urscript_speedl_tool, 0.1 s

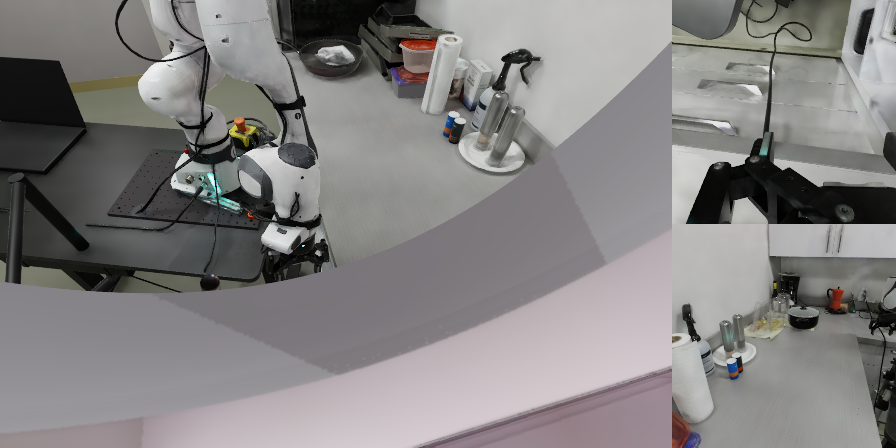R -92 722 429, -7 99 -16, 95 12 31, 88. Camera 795, 0 77 64, 100 0 0

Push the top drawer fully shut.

halt
